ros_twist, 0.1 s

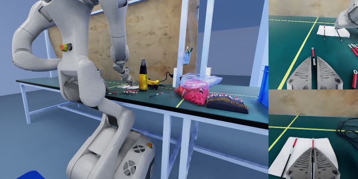R 690 108 27, 76 7 -64, 9 -100 0, 6. L 417 220 18, 75 17 -64, 22 -98 0, 19. Camera -435 -601 253, 84 50 -20, 51 -86 0

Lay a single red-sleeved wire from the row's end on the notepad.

right_twist: {linear: {x: 0.000, y: 0.000, z: 0.000}, angular: {x: 0.00, y: 0.00, z: 0.00}}
right_gripper: {position: 0.000}
left_twist: {linear: {x: -0.003, y: -0.003, z: 0.010}, angular: {x: 0.02, y: 0.09, z: 0.47}}
left_gripper: {position: 0.020}
